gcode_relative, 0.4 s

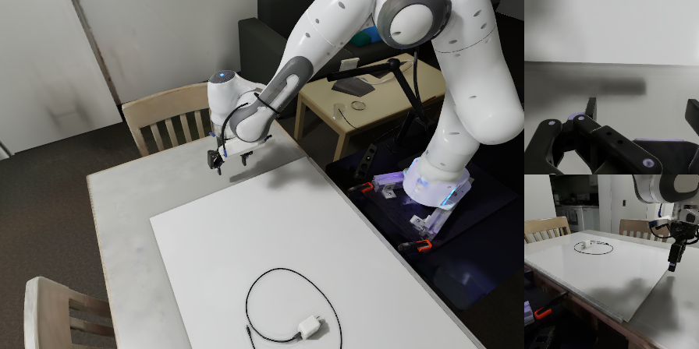R 521 -369 51, 0 1 -100, 100 1 0, 88. Camera 759 296 788, -32 -60 -74, -88 47 0

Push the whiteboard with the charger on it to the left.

M2
